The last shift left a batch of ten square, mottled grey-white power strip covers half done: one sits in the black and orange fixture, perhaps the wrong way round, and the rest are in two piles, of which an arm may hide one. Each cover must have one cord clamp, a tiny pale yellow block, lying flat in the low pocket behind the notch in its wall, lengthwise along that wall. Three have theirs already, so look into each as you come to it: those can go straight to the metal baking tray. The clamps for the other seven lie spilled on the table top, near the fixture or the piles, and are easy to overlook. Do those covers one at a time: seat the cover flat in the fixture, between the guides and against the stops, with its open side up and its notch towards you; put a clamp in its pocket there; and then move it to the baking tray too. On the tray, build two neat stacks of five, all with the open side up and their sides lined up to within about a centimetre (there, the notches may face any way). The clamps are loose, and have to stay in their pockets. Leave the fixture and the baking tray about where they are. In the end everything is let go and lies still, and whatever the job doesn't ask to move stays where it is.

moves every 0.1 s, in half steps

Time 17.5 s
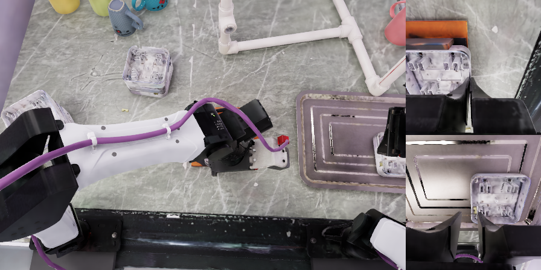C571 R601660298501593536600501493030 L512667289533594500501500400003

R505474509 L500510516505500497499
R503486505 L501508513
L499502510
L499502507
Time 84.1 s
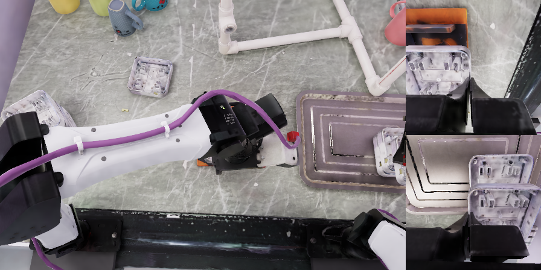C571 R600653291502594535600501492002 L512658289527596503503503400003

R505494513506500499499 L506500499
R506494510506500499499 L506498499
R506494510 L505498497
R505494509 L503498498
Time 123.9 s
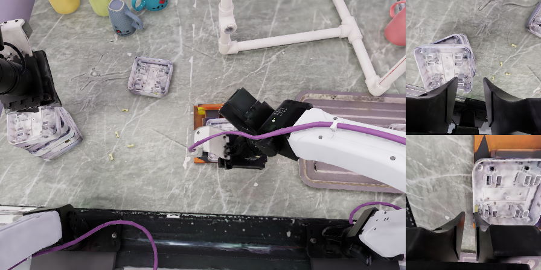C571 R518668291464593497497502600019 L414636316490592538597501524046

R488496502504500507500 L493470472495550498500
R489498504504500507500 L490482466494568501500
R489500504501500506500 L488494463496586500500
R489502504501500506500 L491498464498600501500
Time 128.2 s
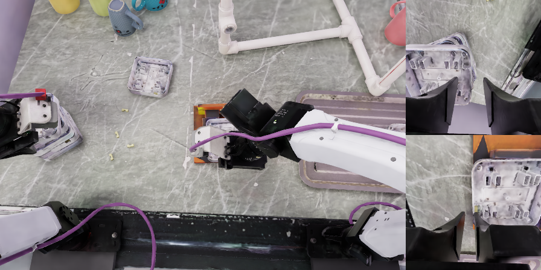C571 R518668291463593498497501600019 L408647297535593511527501404046

R489494501
R489492501
R487492501
R487492501
R487492501
R487492501
R487492501
R487492501
R487492501
R487492501
R487492501
R487492501
R487492501
R487492501
R487492501
R487492501
R488490502
R486488503
R486484503
R484482504
R484484504
R484484504
R486488503
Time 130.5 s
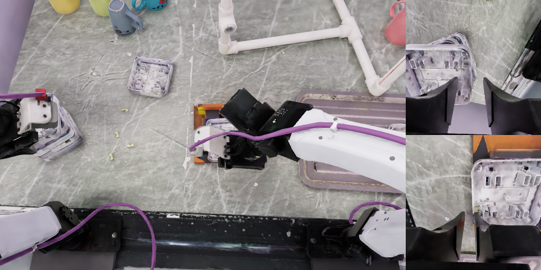C571 R518668291464593498498502600019 L407647297535593511527501404046

R486490503
R486492503
R486494503
R486492503
R486492503
R486492503
R486492503
R486492503
R486494503
R486492503
R486492503
R486492503
R486492503
R486492503
R486492503
R486492503
R487490505
R488488507502500503500
R487480510
R488472511
R488468511
R488462511
R487466510
R488468507
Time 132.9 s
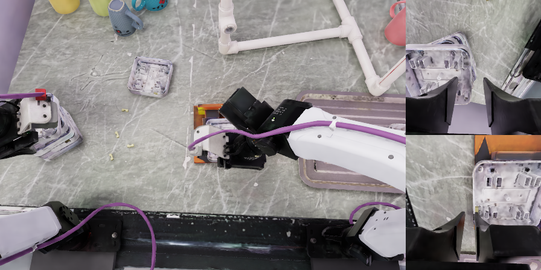C571 R518668291463593496498504600019 L407647297535593511527501404046

R489476509506498503500
R490484510508498502500
R489486509508498502500
R489490509508498502500
R490492508508498502500
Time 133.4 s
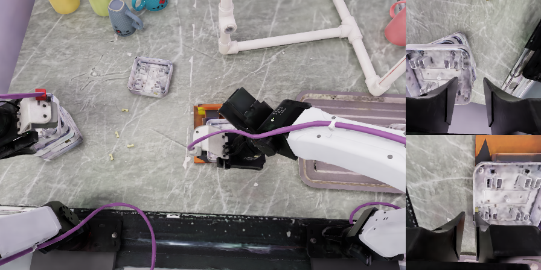C571 R517668291463593495498504600019 L407647297535593511527501404046

R493492508507498501500
R493492508507498501500
R493490508507498501500
R493490508507498501500
R493490508507498501500
R493490508507498501500
R493490508507500501500
R493490508507500501500
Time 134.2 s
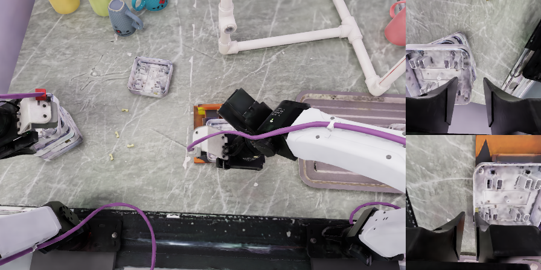C571 R517668291463593496497503600019 L407647297535593511527501404046

R493490508505500502500
R493490508
R495490507
R495490507
R495490507
R495490507
R493488508
R493486508
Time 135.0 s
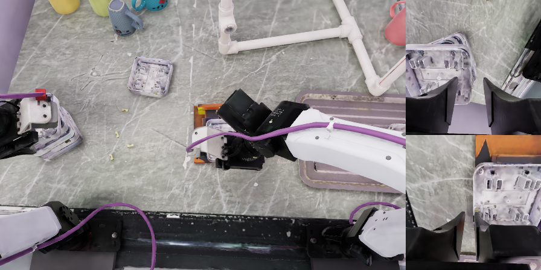C571 R517668291463593497497502600019 L407647297535593511527501404046

R497482511
R501480511
R503478510
R505476509
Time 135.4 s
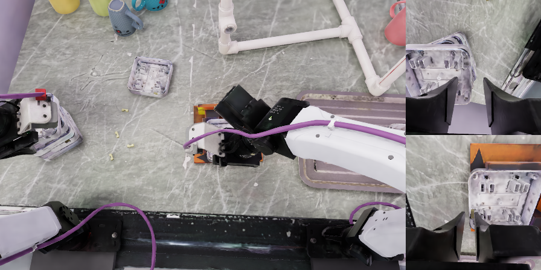C571 R515666293461592499497500600019 L407647297535593511527501404046

R510482506
R515488503
R518498499
R518500499
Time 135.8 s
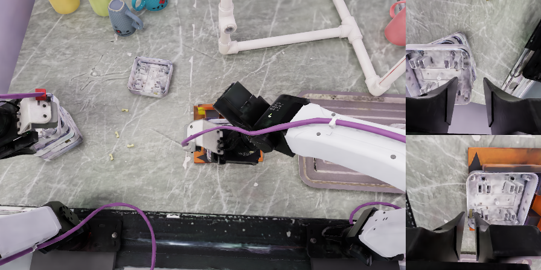C571 R514664293461592499497500600019 L407647297535593511527501404046

R515502498
R515502498
R515502498
R515502498
R515502498
R515502498
R512502498
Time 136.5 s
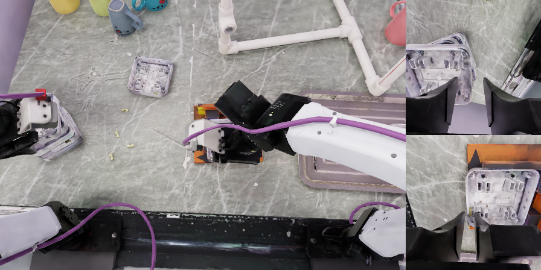C571 R515665293462592498497501600019 L407647297535593511527501404046

R507502496
R503500496
hold
hold
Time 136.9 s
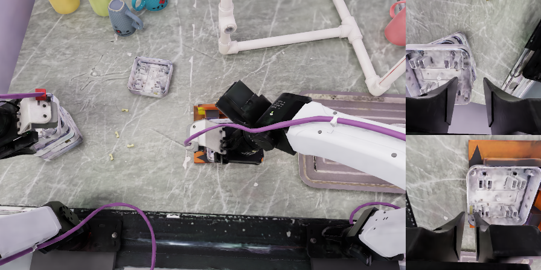C571 R516665293463593498497501600019 L407647297535593511527501404046

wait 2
R498500497
R497502495
R498504492
R501506493
R501508490
R502512487
R504516486
R504522486
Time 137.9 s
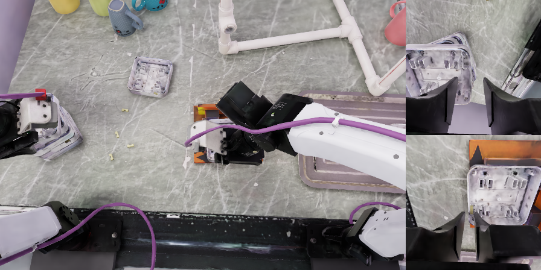C571 R516665293463593498497501600019 L407647297535593511527501404046

R503522489
R500522491
R501522493
R500524491
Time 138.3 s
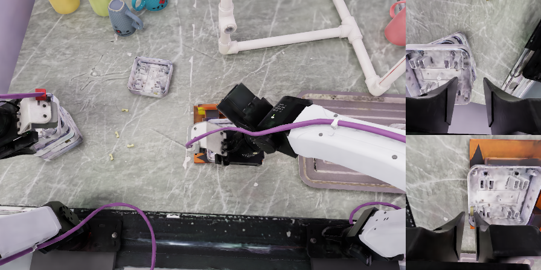C571 R516666293462593498497500600019 L407647297535593511527501404046

R501524490
R501522490
R503522489
R503522489
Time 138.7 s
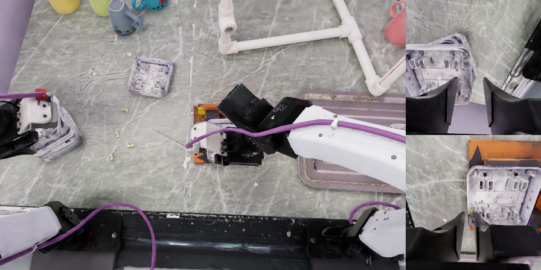C571 R516666293461592499496500600019 L407647297535593511527501404046

R505522488
R504518491
R502512495
R500508500
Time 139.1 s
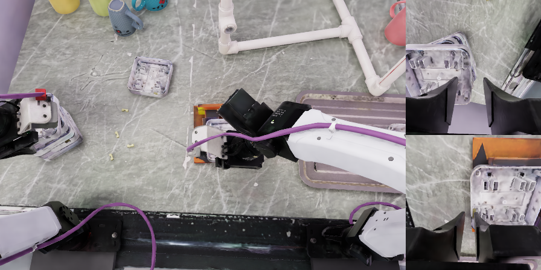C571 R516668292462592498497500600019 L407647297535593511527501404046

R500506500
R502506499
R503504498
R503504498
R503504498
R503504498
R503502498
R503502498
hold
R503502498
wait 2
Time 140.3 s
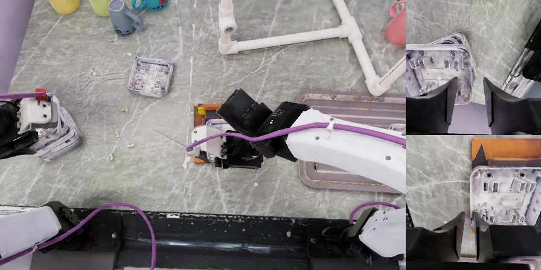C571 R516668292462592498497501600019 L407647297535593511527501404046

R502502499500500500516
R503502498499500498516
R503502501502500499512
R501502511
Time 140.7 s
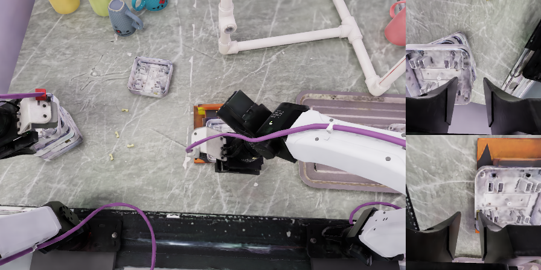C571 R516668290462592496497503600033 L407647297535593511527501404046

R502502512
R502502512
R502502512
R502502512
R502502512
R502502512
R502502512
R502502512
R502502512
R502502512
R502504512
R502502512
R502502512
R502504512509500500500
R502504512511500499500
R502504512516500500500
R501504511519500501500
R502506512522500502500
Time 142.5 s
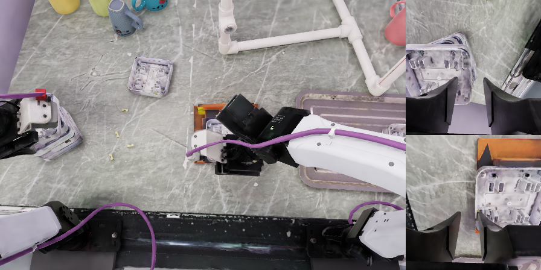C571 R516669290462592500497499600033 L407647297535593511527501404046

R502506512523502501500
R501506513523502501500
R501506513525502500500
R502506515523502501500
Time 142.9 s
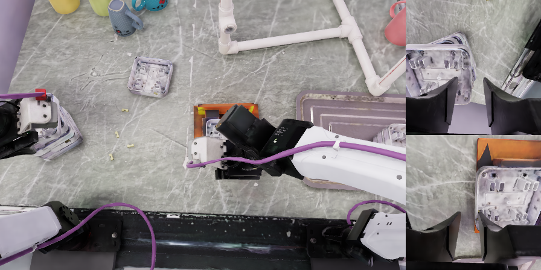C571 R516669290462592508496489599034 L407647297535593511527501404046

R502506515523504501500
R502504515524504502500
R502504515524504502500
R502504515523504501500
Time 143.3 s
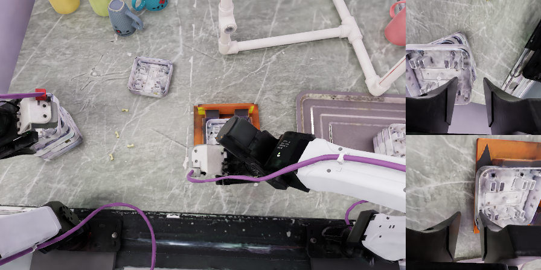C571 R516669290461591517495480598034 L407647297535593511527501404046

R502504515522504502500
R502504515519504501500
R502502515517504502500
R500496512513504502500
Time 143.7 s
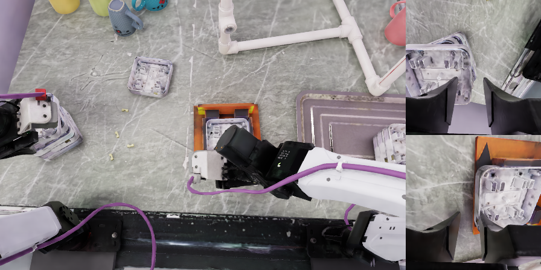C571 R516671290462589523495473596034 L407647297535593511527501404046

R501494513510504501500
R501494513506504503500
R500494512506504503500
R500494512505504504500
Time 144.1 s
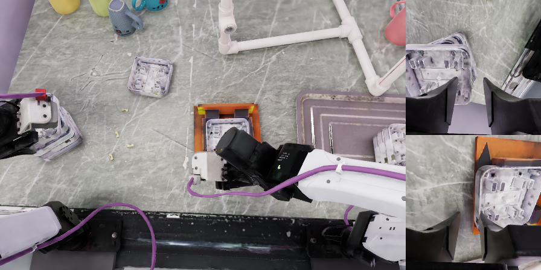C571 R516671290462589524495472596034 L407647297535593511527501404046

R500494512505504504500
R500494512
R499494510
R499494510
R499494510
R499492510
R499492510
R500494512
R501492511
R502490512503502501500
R501486511501502502500
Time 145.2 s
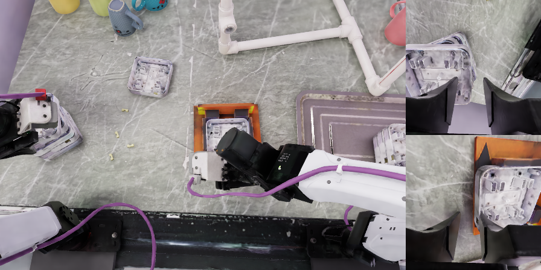C571 R516671290461589525496472596034 L407647297535593511527501404046

R501482506498502501500
R501476506494502501500
R501470506491502500500
R500464509487502501500
R499462507486500499500
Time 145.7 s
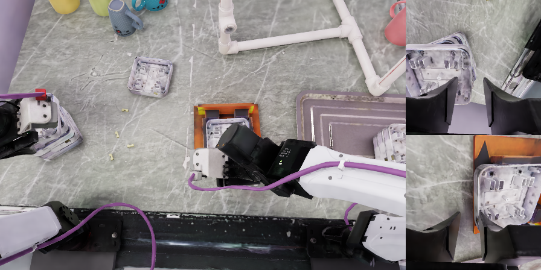C571 R517670290462590521498476597034 L407647297535593511527501404046

R496460509486500499500
R490462510488498502500
R487466510490496503500
R486470508491494505500
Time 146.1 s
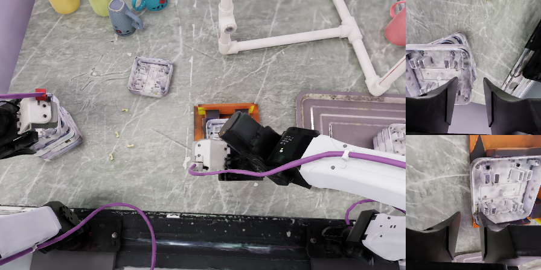C571 R519668291464592516500482598034 L407647297535593511527501404046

R483474507494494506500
R480472509497494506500
R478472510499494507500
R478472510501494506500
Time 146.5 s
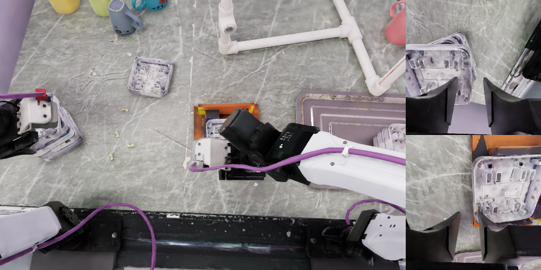C571 R518667291464592514499485599034 L407647297535593511527501404046

R480476509502494508500
R490486506
R497494502
R498494501
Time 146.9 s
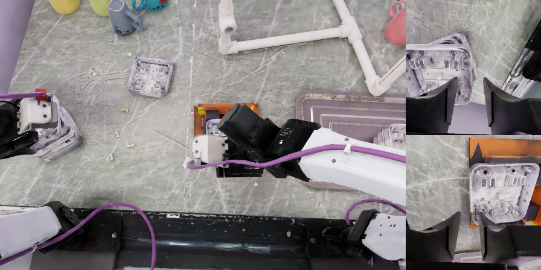C571 R517665291462592513497485599034 L407647297535593511527501404046

R497494502
R497496502
R498496501
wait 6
R497498499502500499482
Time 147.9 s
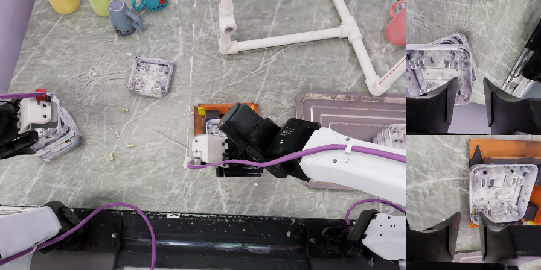C571 R517665292461591513497485599032 L407647297535593511527501404046

R496502497502500499482
R498506497502500499487
R499508498
R499512498
R499516498504500500500
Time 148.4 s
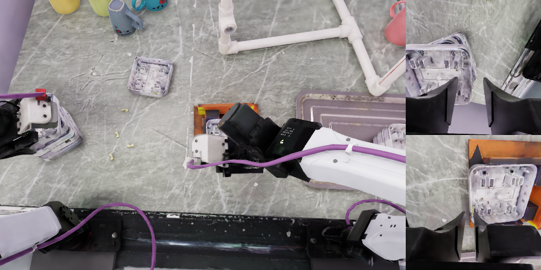C571 R516665292461591513497484599017 L407647297535593511527501404046

R501520497
R503524496
R508528493
R511530491
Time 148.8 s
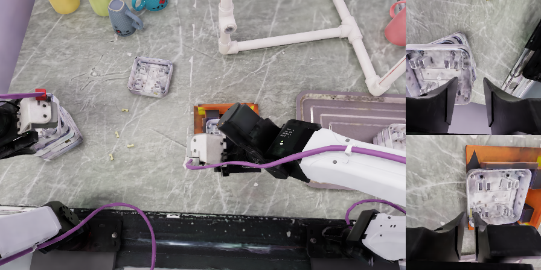C571 R515665293459590515497482598017 L407647297535593511527501404046

R513530490501502493500
R513530490501502493500
R515530489499502494500
R515530489498502492500
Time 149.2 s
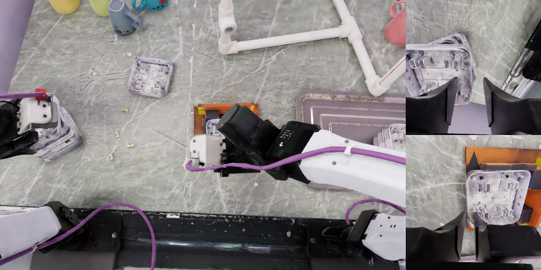C571 R515665293459590516497481598017 L407647297535593511527501404046

R515530489498502492500
R515528489498502492500
R513526490498502492500
R510520494497502495500
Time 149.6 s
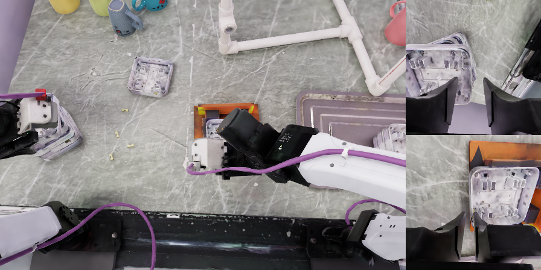C571 R516667291461591515496482598017 L407647297535593511527501404046

R505512497
R502506499
hold
hold
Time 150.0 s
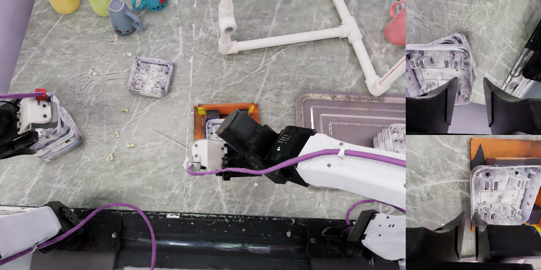C571 R516668291461591515497482598017 L407647297535593511527501404046

hold
R500500500500500500530
R500500500500500500530
R500500500500500500521
